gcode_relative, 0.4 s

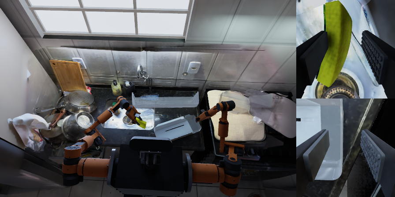R 456 -363 222, 20 12 -97, 39 -92 -4, 39. L 480 107 93, -9 -39 -92, -94 33 -5, 41. Camera -169 -3 1473, 54 3 -84, 5 -100 0

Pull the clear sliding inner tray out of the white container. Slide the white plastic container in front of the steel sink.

T1 G91 G1 X0.0 Y0.0 Z0.0 A0.0 B0.0 C0.0 S40.1
T2 G91 G1 X0.6 Y9.7 Z42.0 A0.3 B-0.3 C-1.3 S42.0
